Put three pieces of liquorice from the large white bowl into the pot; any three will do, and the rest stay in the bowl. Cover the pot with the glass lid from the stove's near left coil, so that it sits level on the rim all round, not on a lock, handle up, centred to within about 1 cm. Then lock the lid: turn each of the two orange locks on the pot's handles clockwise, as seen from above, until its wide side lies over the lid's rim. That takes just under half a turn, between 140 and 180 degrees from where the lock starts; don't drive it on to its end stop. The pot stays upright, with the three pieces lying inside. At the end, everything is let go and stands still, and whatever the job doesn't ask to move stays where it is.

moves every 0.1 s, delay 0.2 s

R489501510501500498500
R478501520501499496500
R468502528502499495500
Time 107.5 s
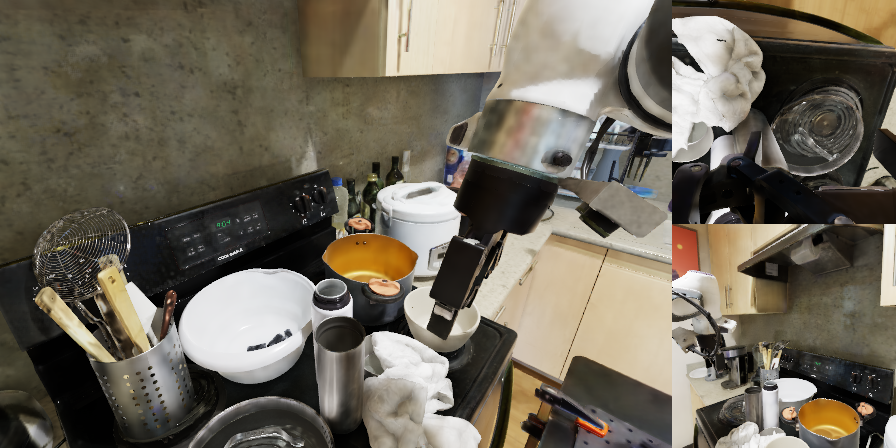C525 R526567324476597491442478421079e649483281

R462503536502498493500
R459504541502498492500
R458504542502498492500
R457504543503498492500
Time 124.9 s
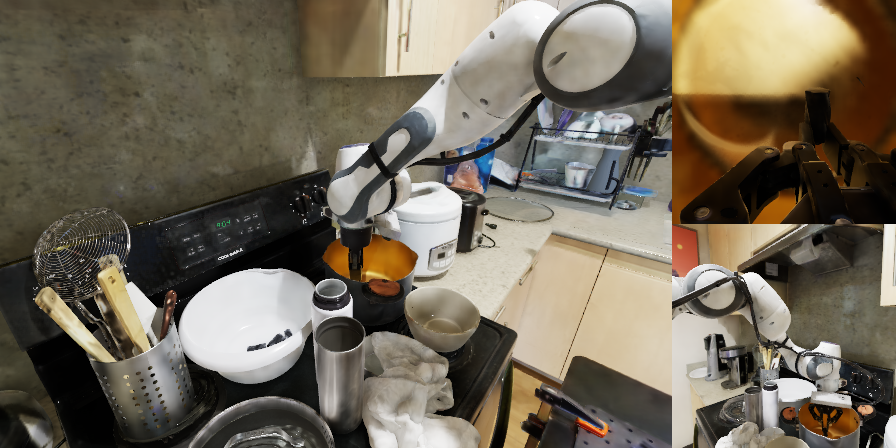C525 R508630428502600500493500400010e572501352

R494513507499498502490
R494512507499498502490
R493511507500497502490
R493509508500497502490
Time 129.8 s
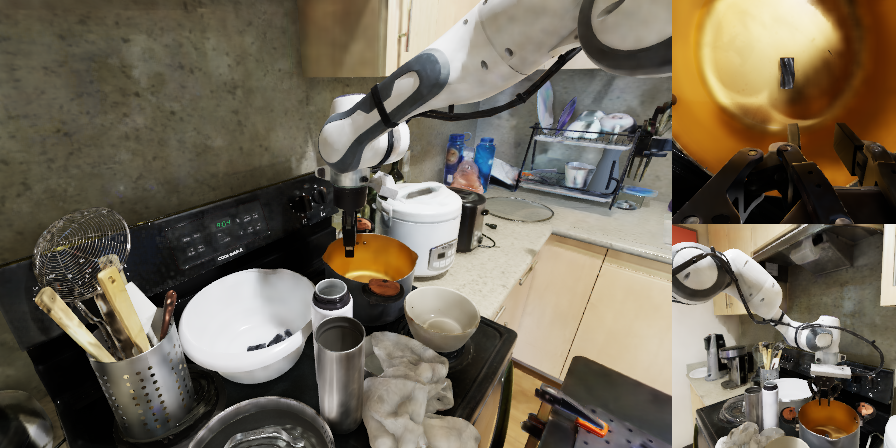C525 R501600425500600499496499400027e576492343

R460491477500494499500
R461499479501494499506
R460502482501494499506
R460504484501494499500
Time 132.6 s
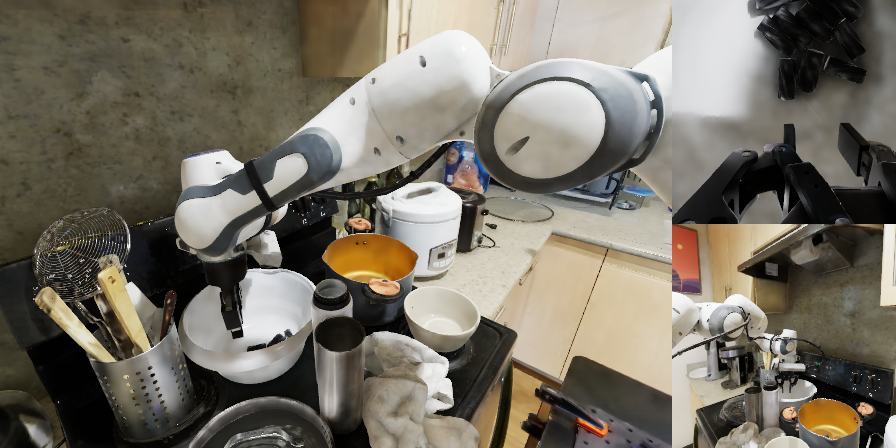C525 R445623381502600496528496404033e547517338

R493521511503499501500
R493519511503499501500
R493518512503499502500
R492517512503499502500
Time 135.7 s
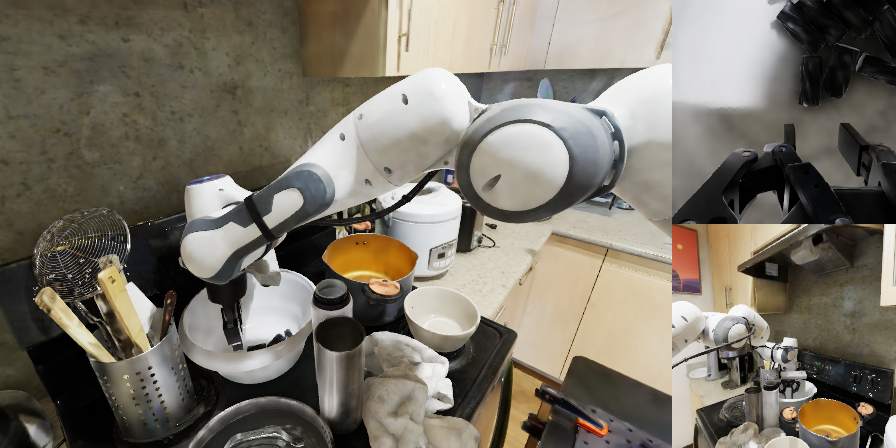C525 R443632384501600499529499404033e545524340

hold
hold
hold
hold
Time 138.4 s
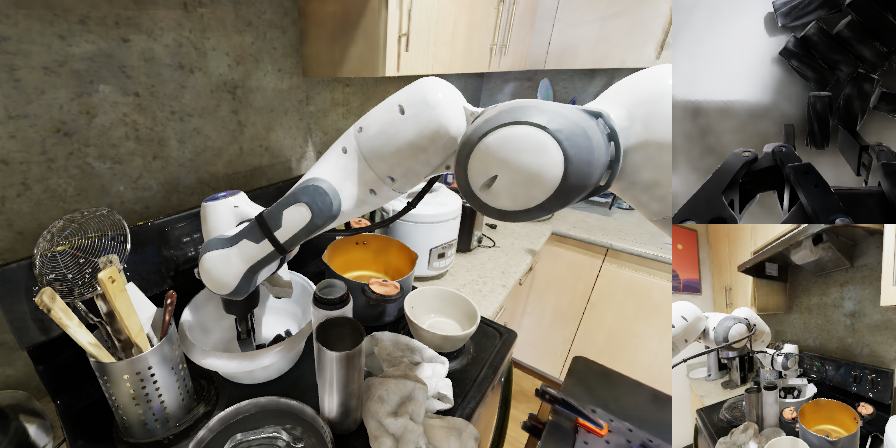C525 R448640386501600500527500404033e545524341

R498500499
R498500499
hold
hold
hold
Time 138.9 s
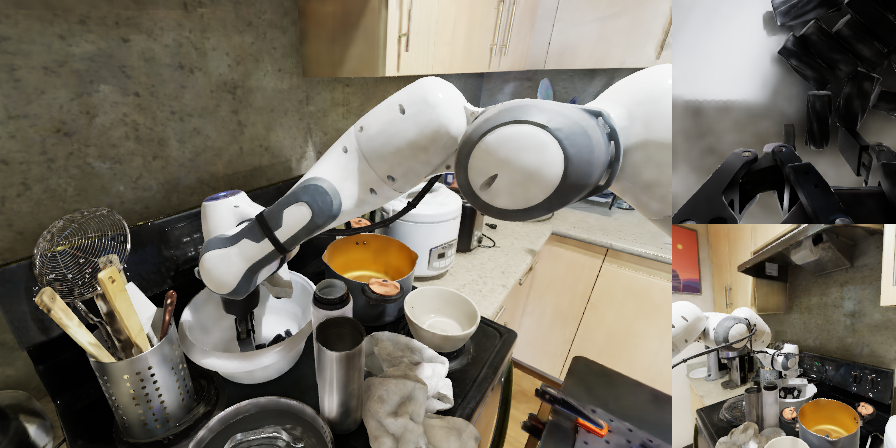C525 R448640386501600499527499404033e546524341

hold
R499500500499500501466
R499500501500499501466
R499500501500499500470
R500500501500499500479
R500501500500500500488
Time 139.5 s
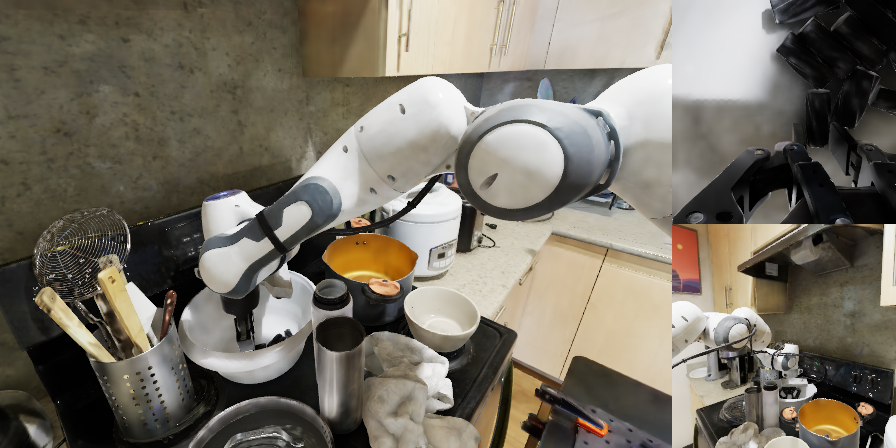C525 R448640386500600499527499404012e546524341

R500501500500500500490
R500501499500500500490
R500501500500500500490
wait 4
R500480500
R500459500
R501438499
R503424498
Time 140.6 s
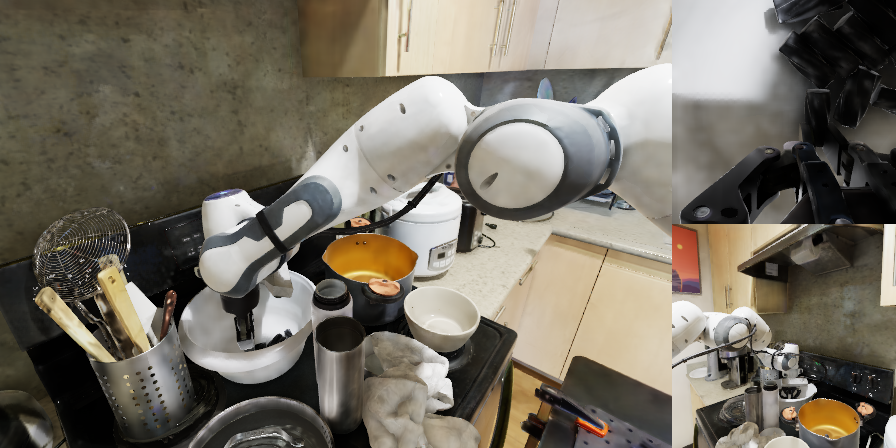C525 R447636386499600500527500404010e547521340

R506419498
R508420497
R515426502
R521431507499502498490
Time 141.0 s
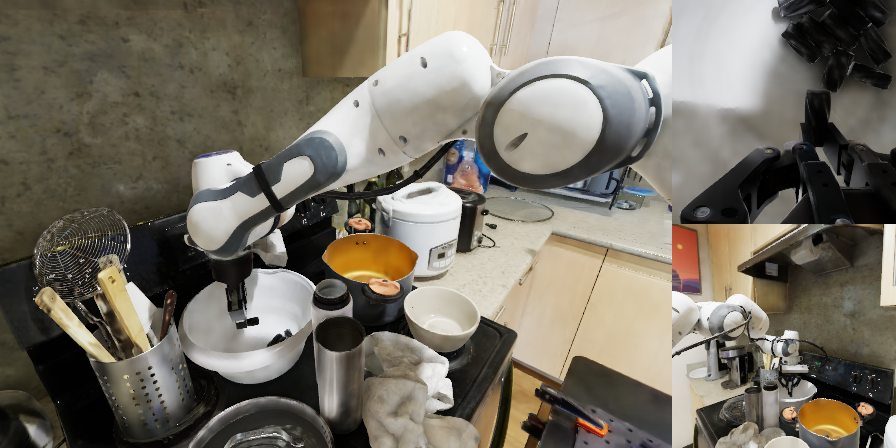C525 R446616387499600500527500404010e550514339

R531446514499503498490
R538460519499503498490
R541472520499503498490
R546484521499503498490
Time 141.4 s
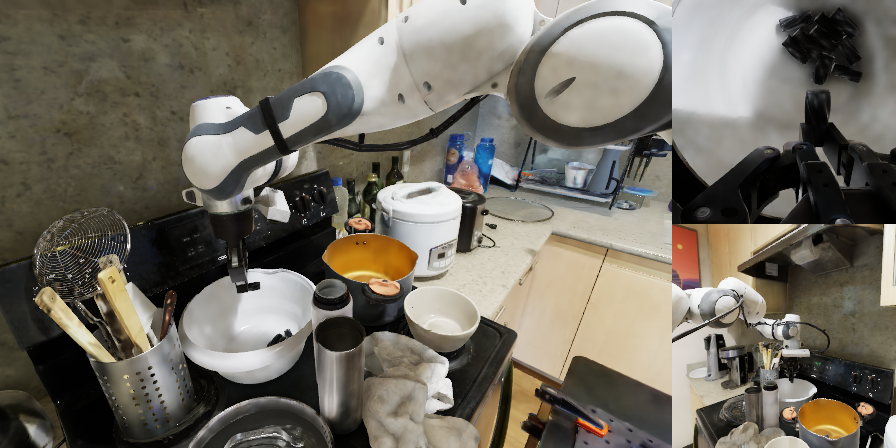C525 R452597392499600500525500403010e556505338

R548490521499503498490
R547494520499503498490
R547495521
R546496523501503500490
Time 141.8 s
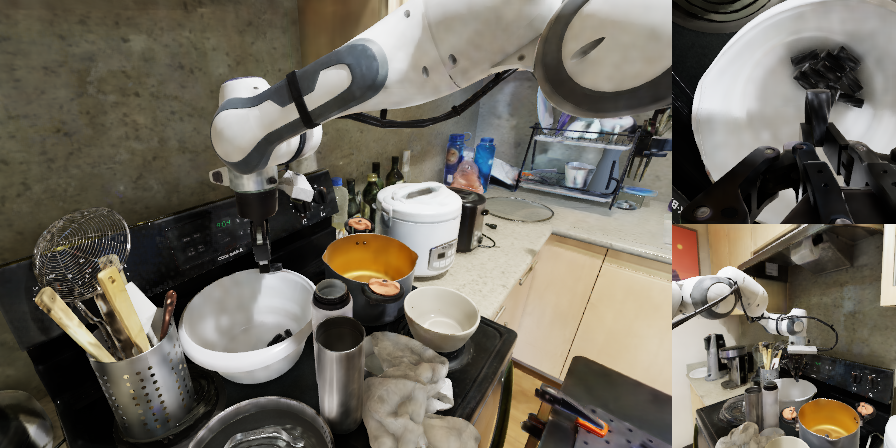C525 R462595398500600499522499403010e561500339

R544496522
R544496523501503500490
R545495523
R543495523501503500490
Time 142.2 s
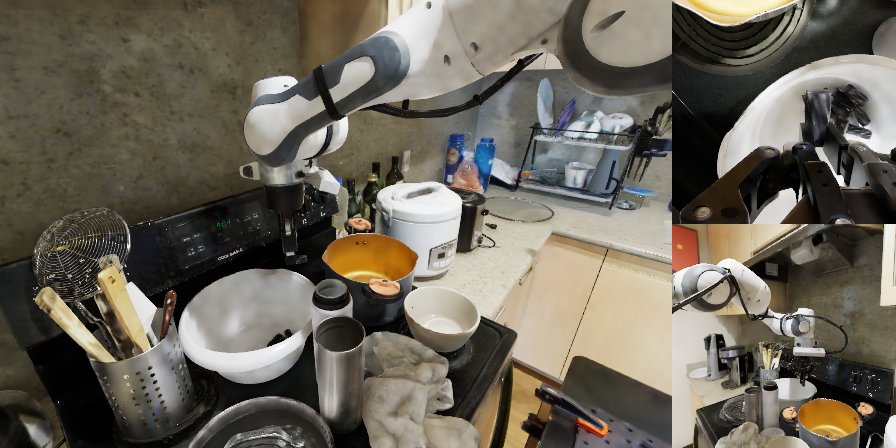C525 R476595407501600498520498402010e567496340

R543495524501503501490
R543495524501503501490
R542495522
R542495523501503501490
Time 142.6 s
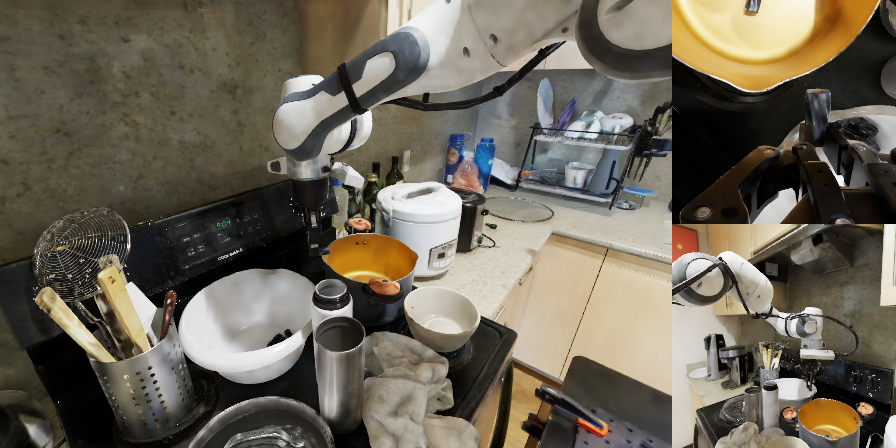C525 R488595415501600498517498402010e572493341

R542495523501503501490
R540495523501503501490
R540498523
R540501524
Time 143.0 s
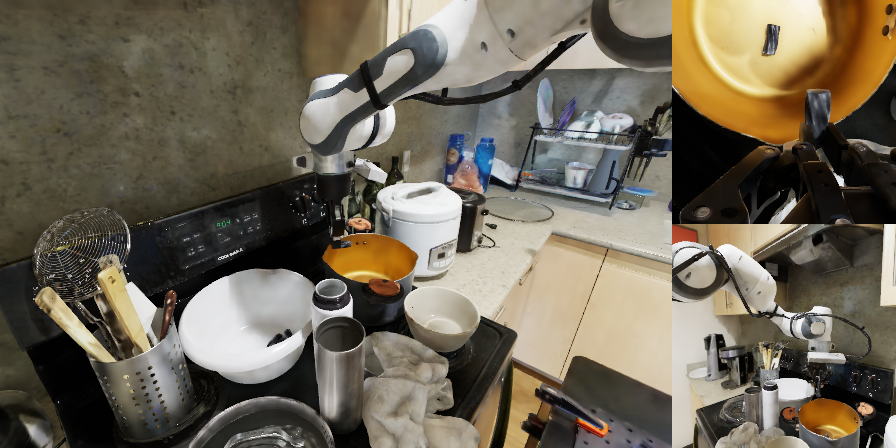C525 R498595422501600498515498401010e576491342

R539503523
R535513521
R532522519
R527526516
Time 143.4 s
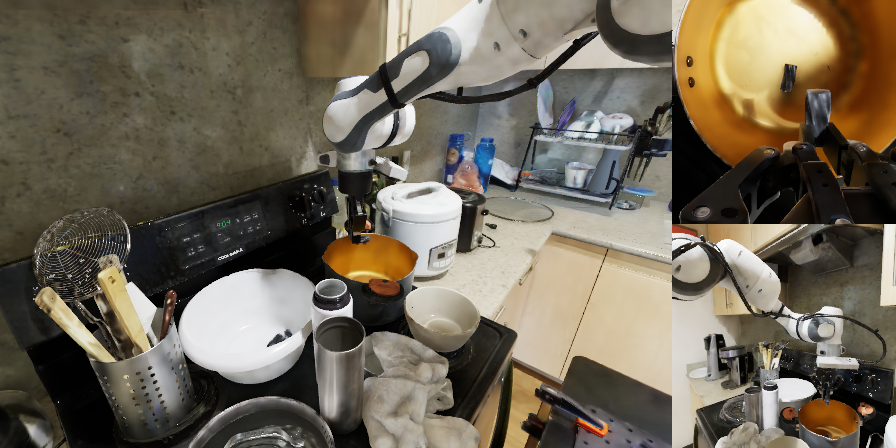C525 R511598430501600498514498401010e580490344

R518535512
R511542509
R505544507
R502547506
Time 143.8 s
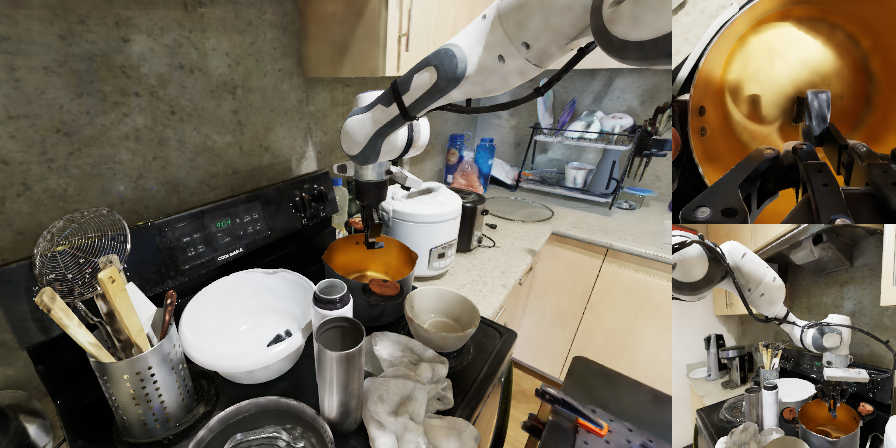C525 R517608433500600498514498401010e580492347

R500546505
R499543506
R499532506
R499526506
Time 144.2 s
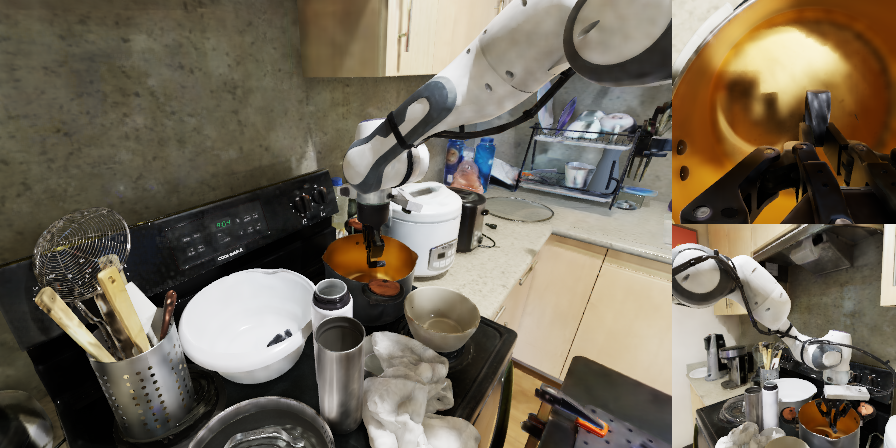C525 R518622433501600498514498401010e578496350

R499521506
R499519506
R499517506
R499515506
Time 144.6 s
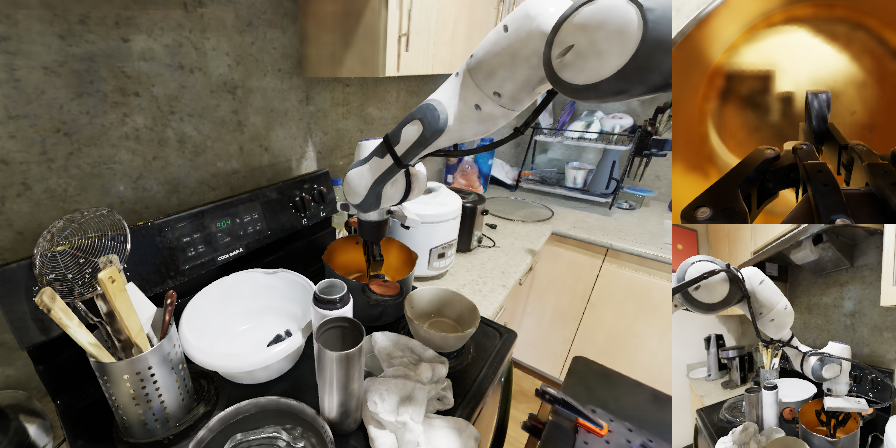C525 R518629433500600498514498401010e576500353

R499513506
R499511506
R499510506
R499510507
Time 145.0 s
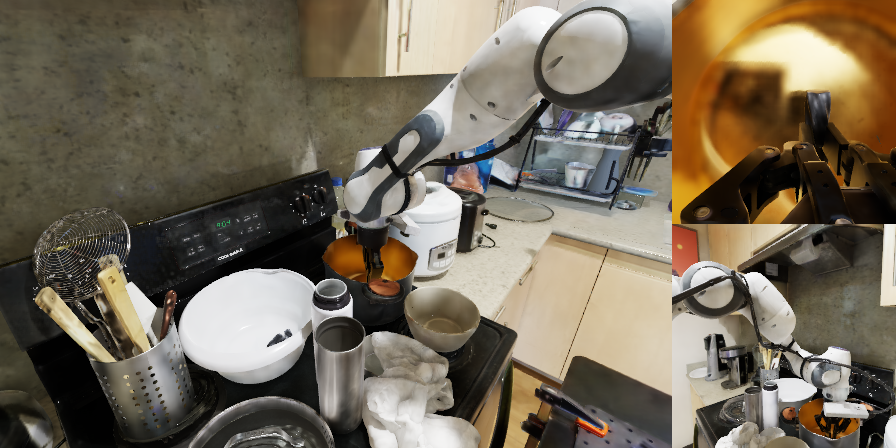C525 R518633433500600498514498401010e575502354

R499509507
R499506507
R498503507
R498501507
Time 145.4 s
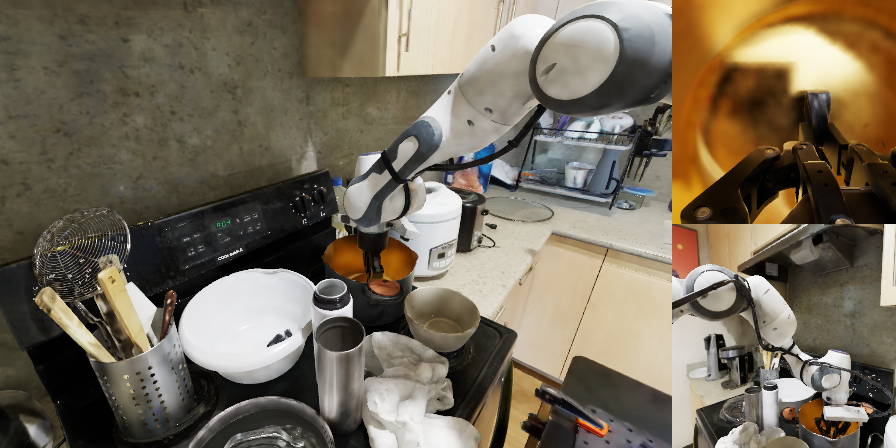C525 R518635433501600498514498401010e575503355

R498500507
R498500506
R498500505
R498501503
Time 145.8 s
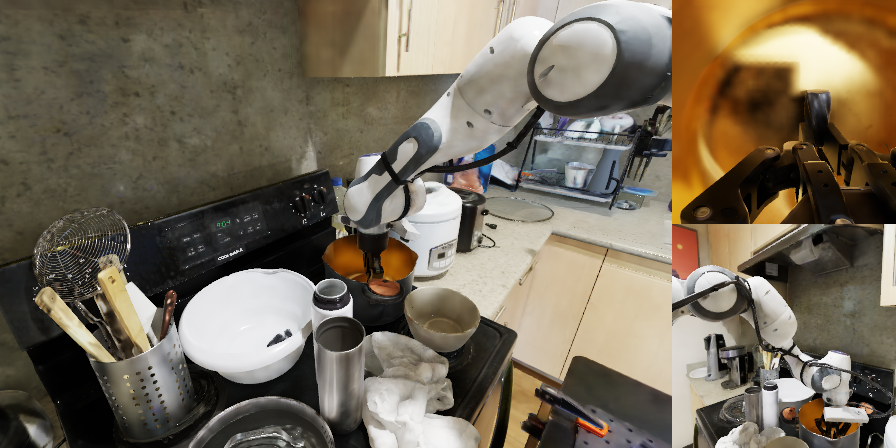C525 R518635434500600499514499401010e575503355

R499501501
hold
hold
hold
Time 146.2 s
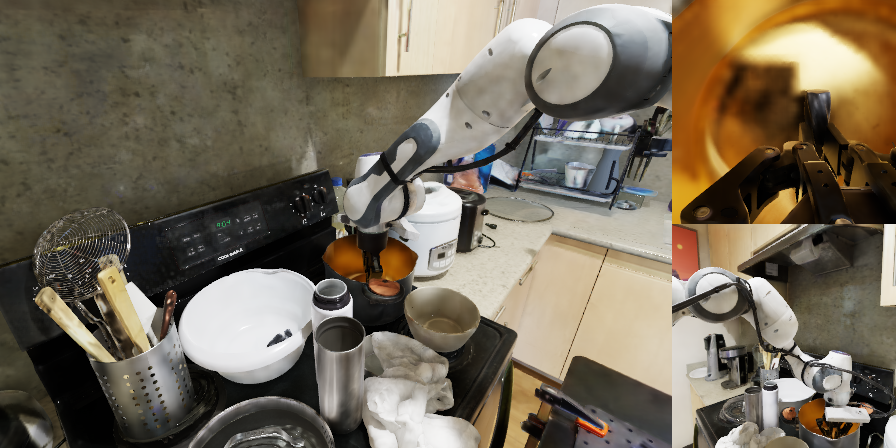C525 R517636434500600499514499401010e574504355

hold
hold
R500499499500501499518
R500499499500501499518
R500499499500501499517
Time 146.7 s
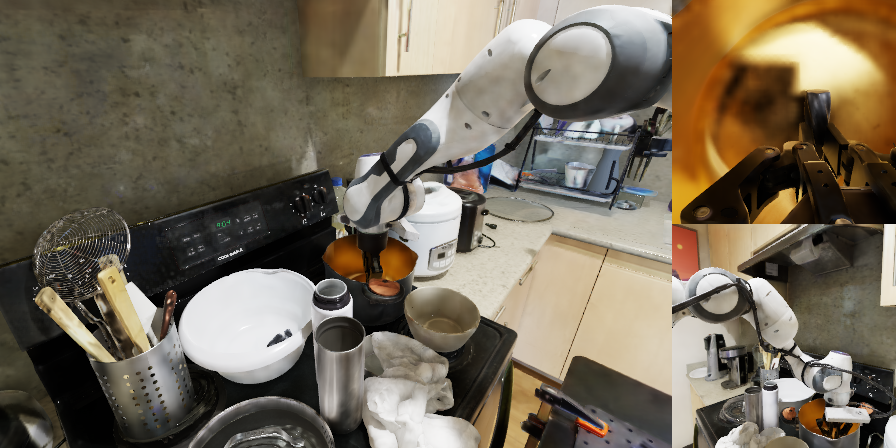C525 R517636434500600499514499401010e574504355

R500499499500501500508
hold
hold
hold
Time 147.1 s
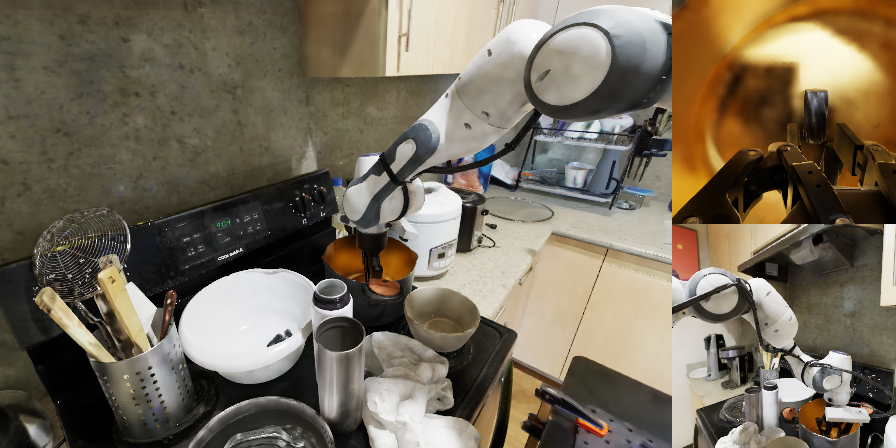C525 R517635435500600499514499401027e574504355

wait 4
R499478498
R498457498
R498437496
R499424495
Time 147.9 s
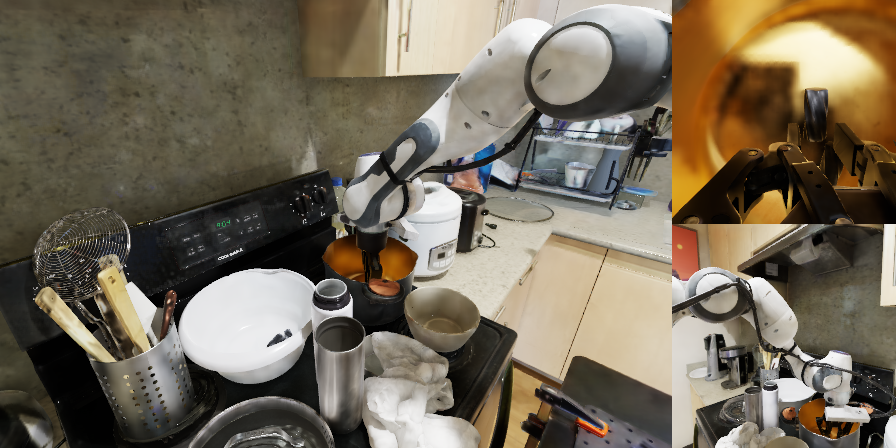C525 R516631435499600499513500401027e575501353

R498421492
R496423490
R486432482
R477441475
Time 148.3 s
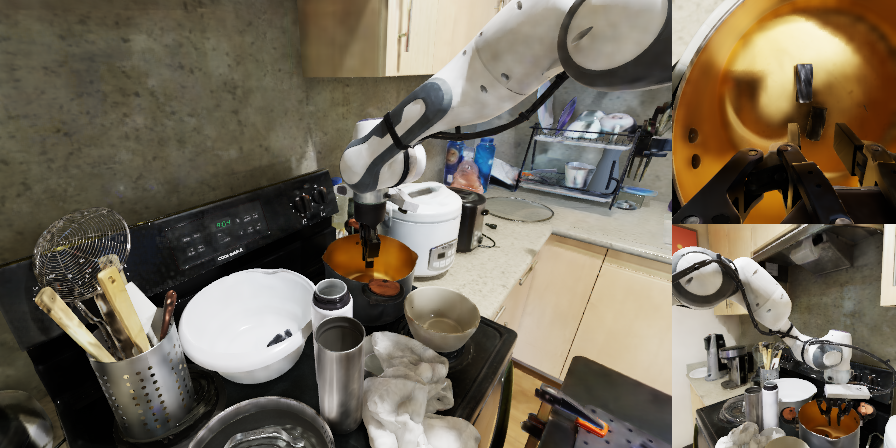C525 R514608434499600500513500401027e578493347

R469460470
R465475467499501498500
R467487469
R467495471499501498506
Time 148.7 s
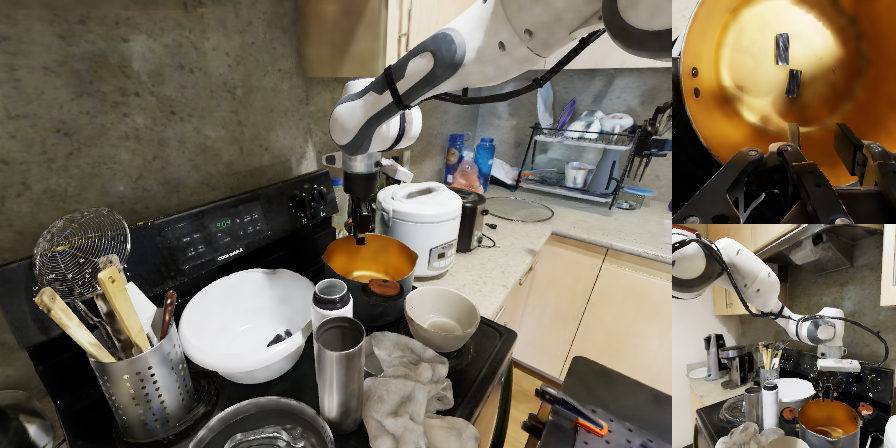C525 R504595425499600499512499401027e579489341

R468498473500501498506
R468499475
R467500475
R466501476
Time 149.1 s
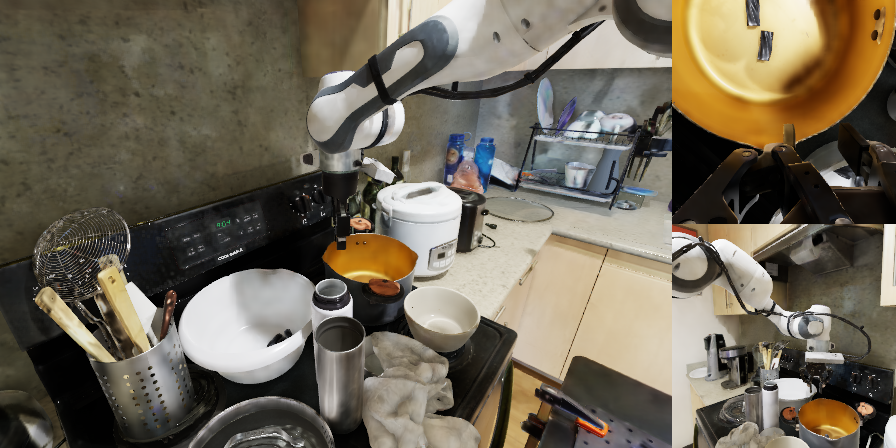C525 R495594416499600499511499401033e576489338

R466502478500501498500
R465503478
R464503478
R465503479
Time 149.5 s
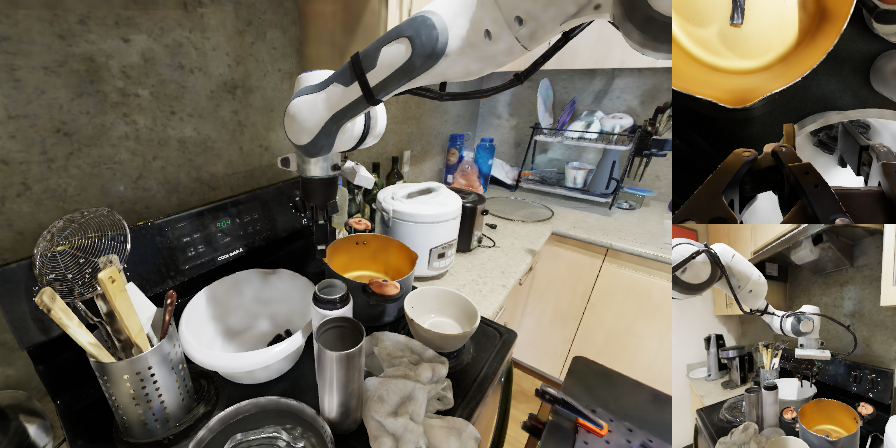C525 R484593407499600498510498401033e573489336

R464503479501501498500
R463503479
R464503480502501498500
R463504479502501497500
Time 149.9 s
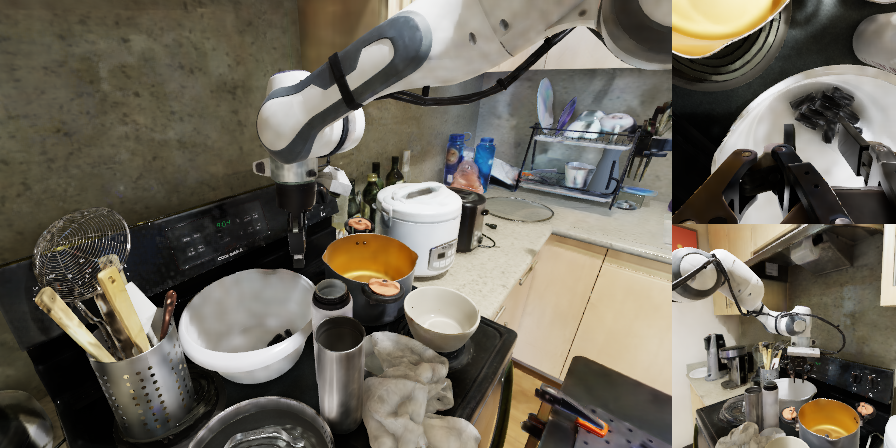C525 R472593397498600498509498400033e568492335

R463506479501501497500
R463506480
R464515482
R466522484
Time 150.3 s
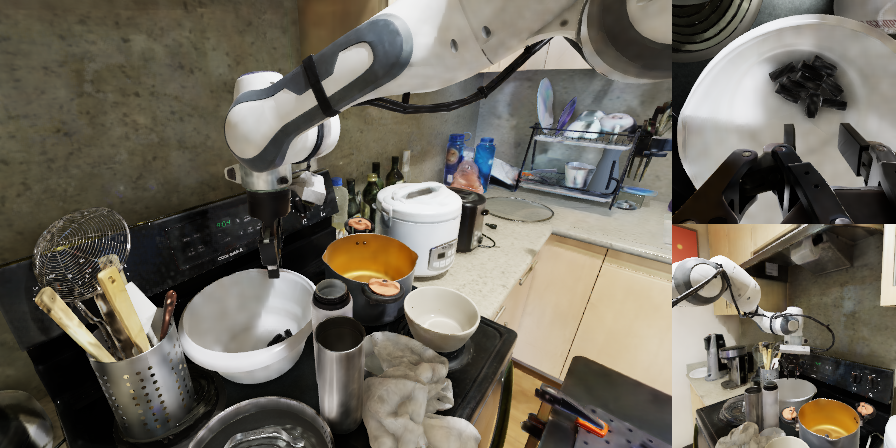C525 R463593389499600498508498400033e564494333

R469528486502501498500
R475537491
R480543496
R483546501
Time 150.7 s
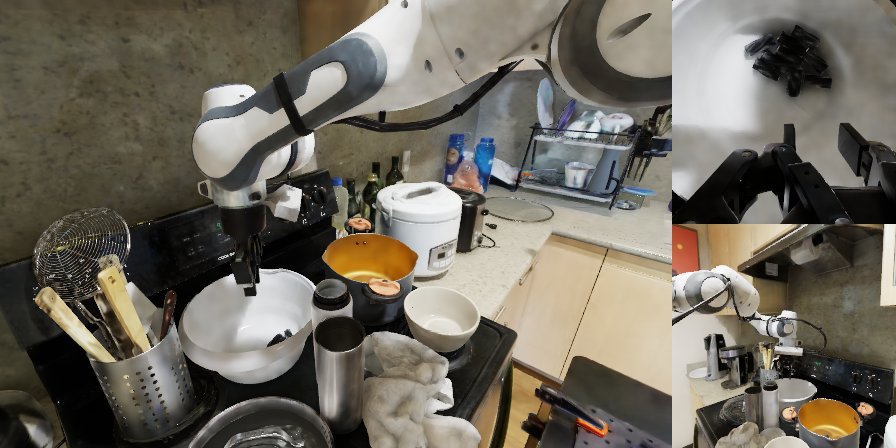C525 R453601381500600497507497400033e557500333

R488549505
R492550507
R494547508
R495535508
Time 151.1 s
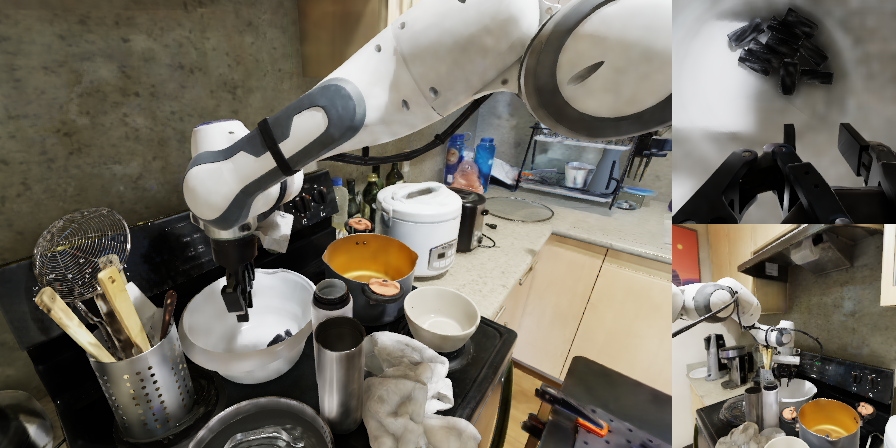C525 R451615379501600497507497400033e553506334

R496530508
R496524508
R496522508
R497521508
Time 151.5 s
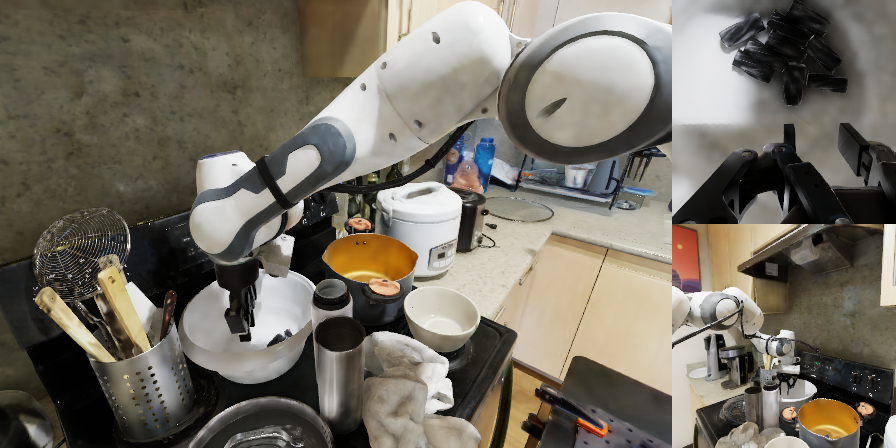C525 R451624379501600497506497400033e550510336

R497519508
R497517508
R497515508
R497514508
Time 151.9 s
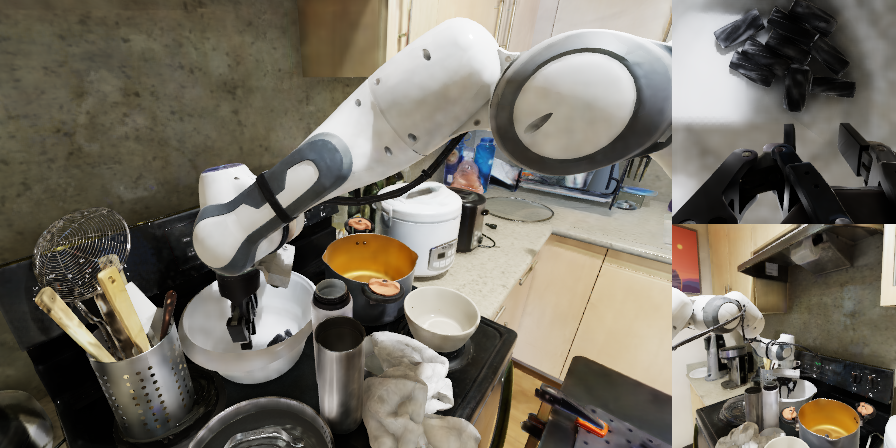C525 R451628379501600497506497400033e549512336

R497514508
R497513508
R497510508
R497507508
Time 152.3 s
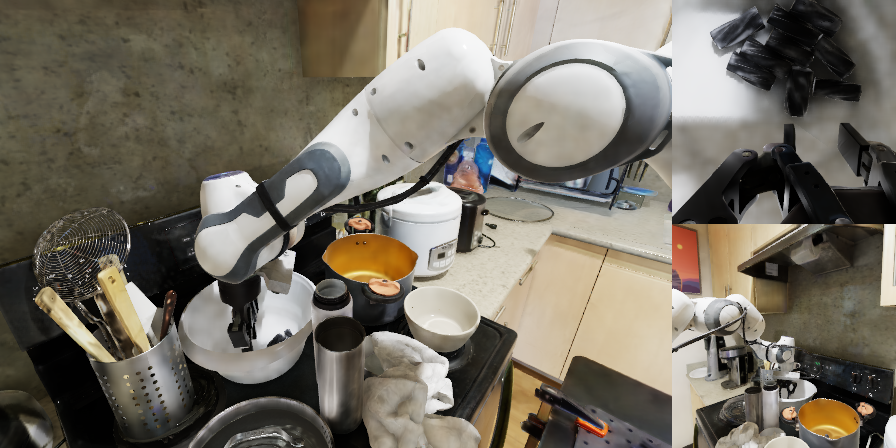C525 R451631379501600497506497400033e549513336

R497505508
R497504508
R498504506
R499504504
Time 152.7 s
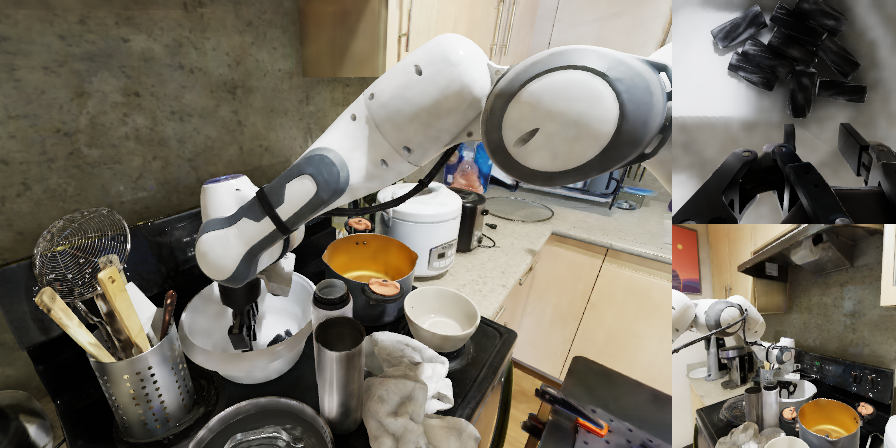C525 R450632380501600498507498400033e548514337

R499503502
R500501501
hold
hold
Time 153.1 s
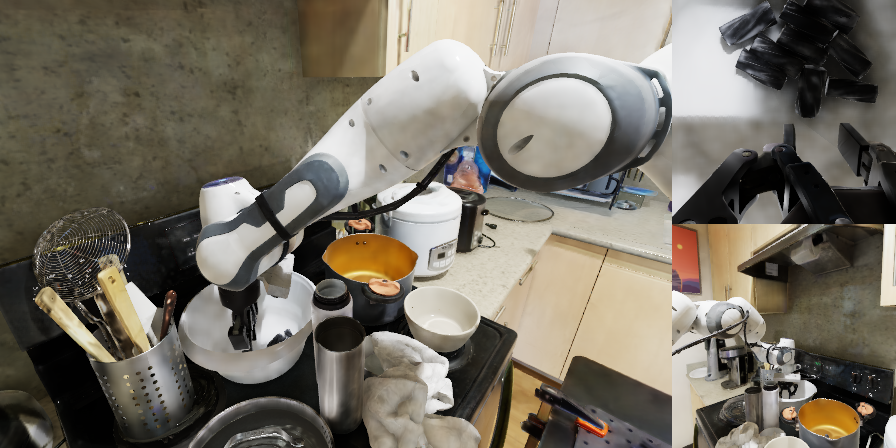C525 R450633381501600500507500400033e548515337

hold
hold
hold
hold
hold
R501499498
R501499498
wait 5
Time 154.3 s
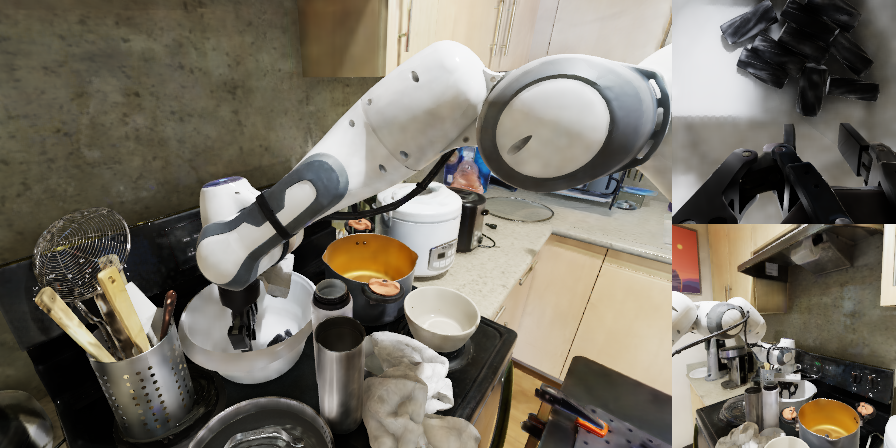C525 R450633381500600499506499400033e548515337

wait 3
R503507501499506500500
R504513503499511500500
R504515503499512500500
R501517503500509501500
R498517502500505501500
R496517501500503501500
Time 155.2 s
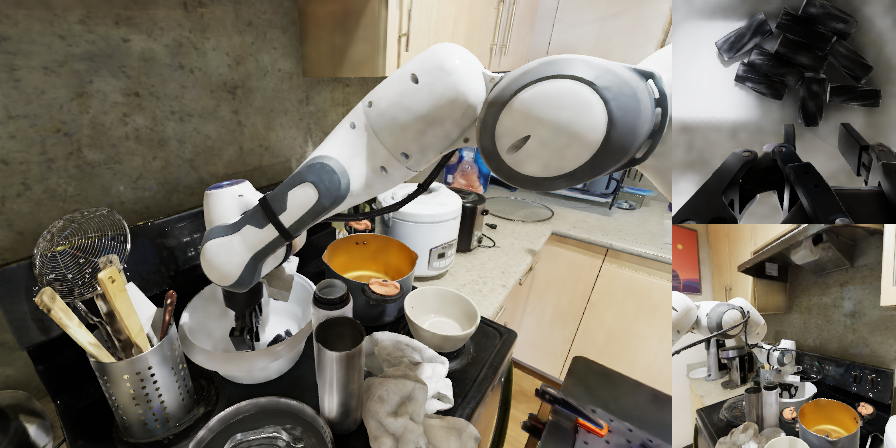C525 R452635382501600499498499400033e548516338

R496513501
R495512502
R495512502
R495510502
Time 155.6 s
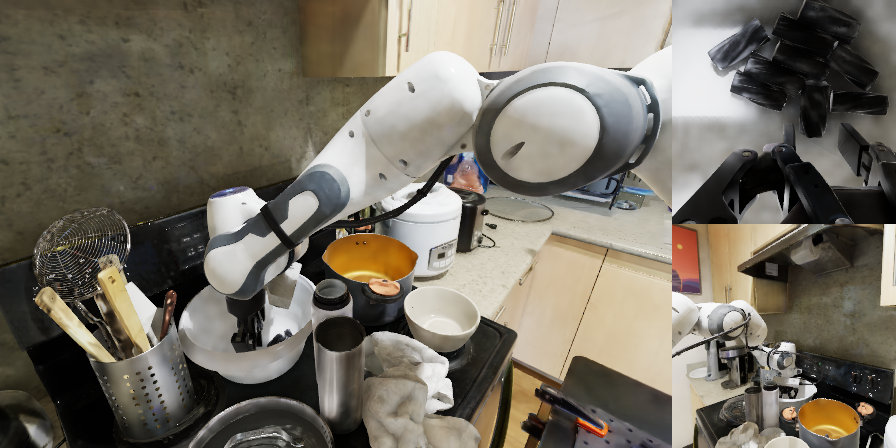C525 R452638382501600499497499400033e548517338

R496508502
R498507502
R501505502
R501505502
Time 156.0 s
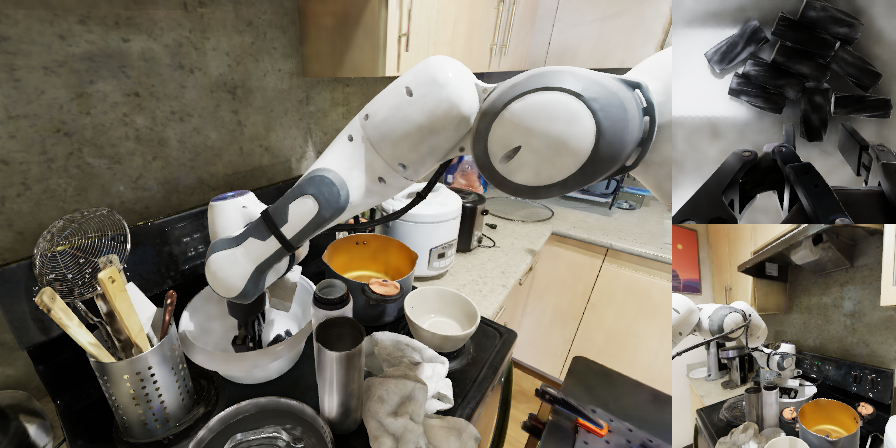C525 R452639381501600499497499400033e547517338

R500505501
R499503501
R499502501
R499502501
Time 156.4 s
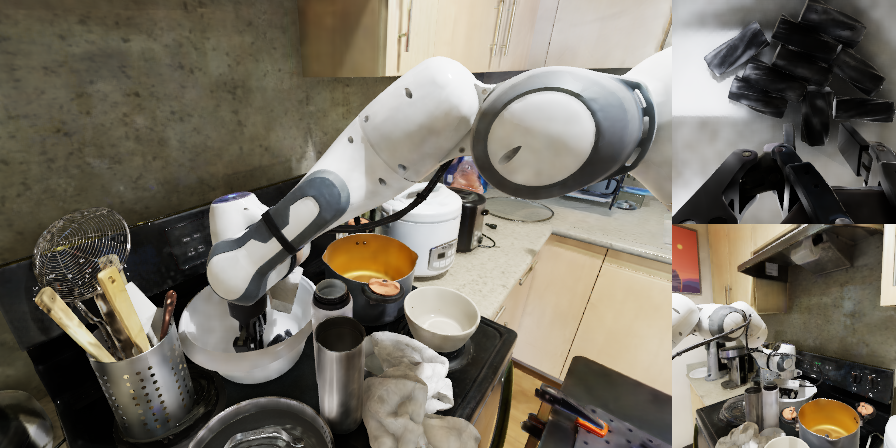C525 R453640382501600499497499400033e547517338

R499502501
R499502501
hold
hold
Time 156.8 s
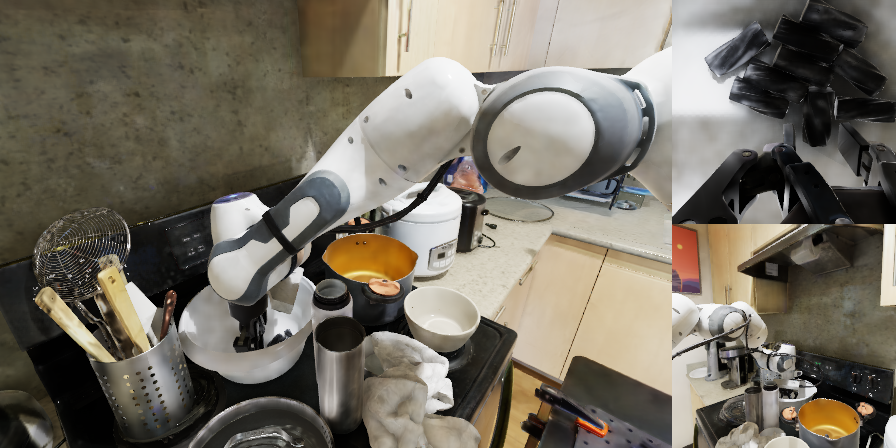C525 R453640382501600499495499400033e547517338

R498501499
R498501499
hold
hold
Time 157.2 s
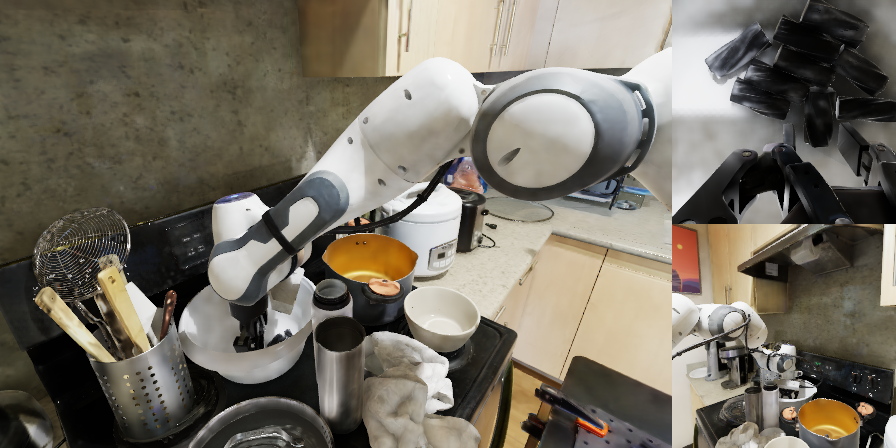C525 R452640382500600499495499400033e547517338

hold
hold
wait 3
R499500500500499500466
R499500500500499500466
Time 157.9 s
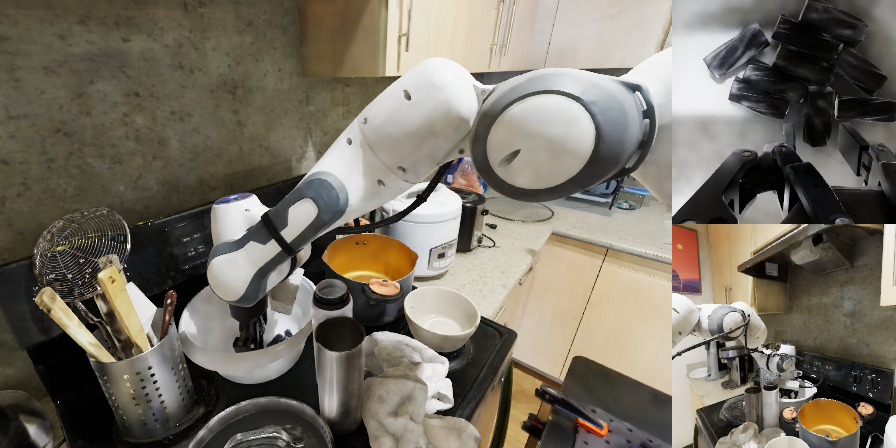C525 R452640382501600499495499400032e547517338

R499500500500499500469
R499500500500500500479
R500500500500500500486
R500501500500500500486
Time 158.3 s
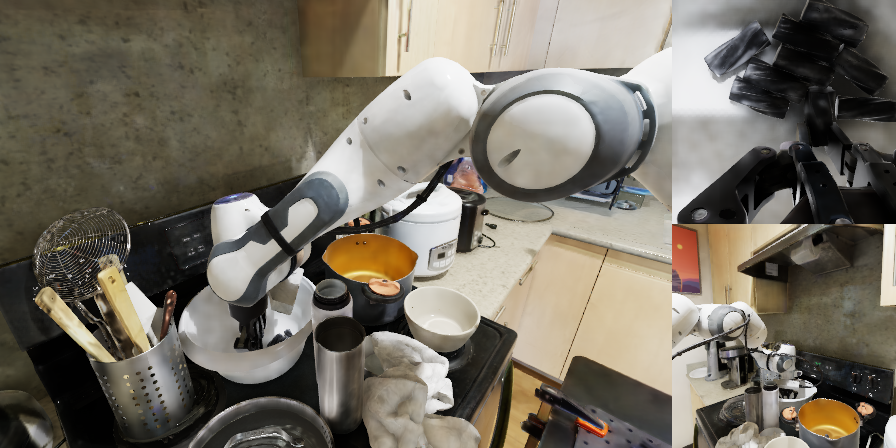C525 R452640382501600499496499400014e547517338

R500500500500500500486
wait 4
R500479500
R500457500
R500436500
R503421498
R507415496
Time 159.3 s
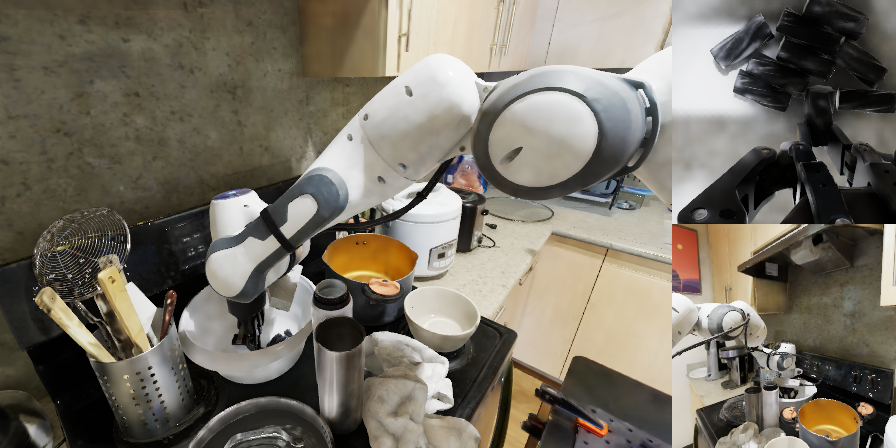C525 R451635383499600500496500400014e548515337

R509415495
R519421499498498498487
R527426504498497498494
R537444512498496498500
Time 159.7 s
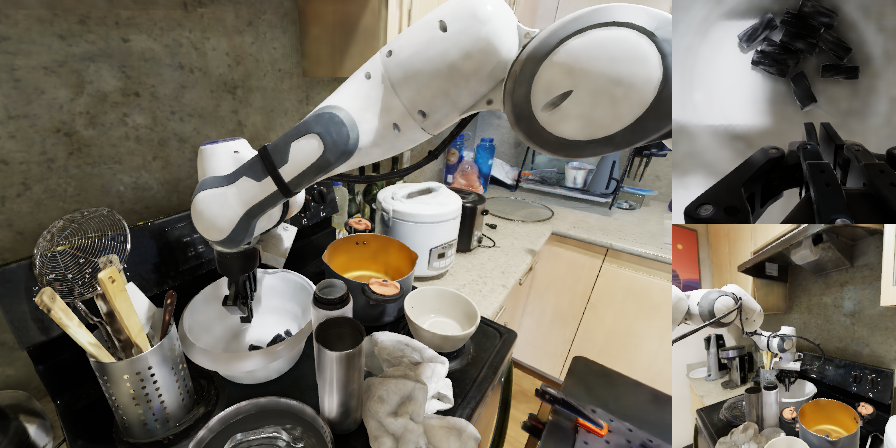C525 R450611384499600501497501400000e553506335

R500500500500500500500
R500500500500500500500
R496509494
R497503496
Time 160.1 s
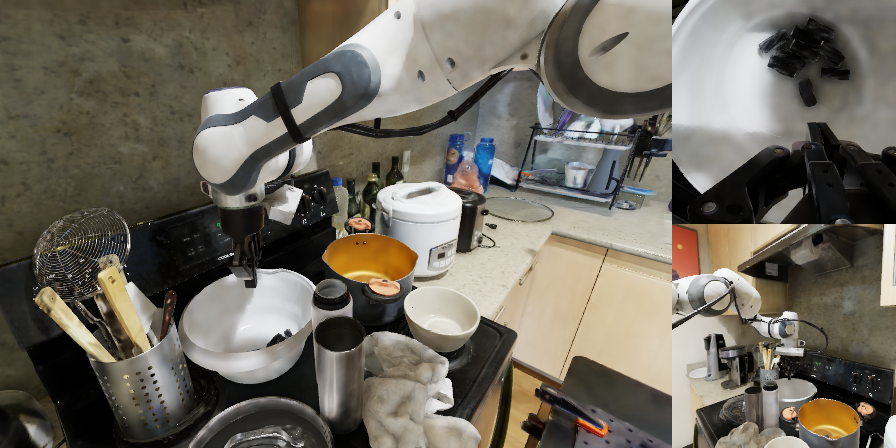C525 R453601386499600501499501400000e557500334

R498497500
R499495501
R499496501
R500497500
